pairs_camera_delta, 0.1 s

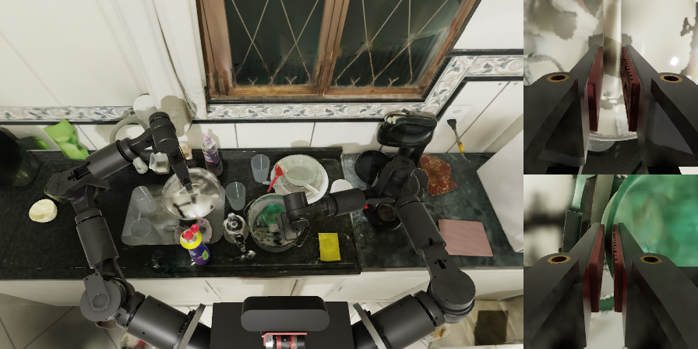R 68 215 1219, -12 19 98, -18 -97 16, 6. L -280 41 1122, 0 52 85, 44 77 -47, 12. Camera 1227, -1 -52 -86

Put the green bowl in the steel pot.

R: position x=+0 y=+2 z=+2 rotation rx=-0.1 ry=+0.2 rz=+0.4 grip=+22 | L: position x=+0 y=+0 z=+0 rotation rx=+0.0 ry=+0.0 rz=-0.1 grip=-12
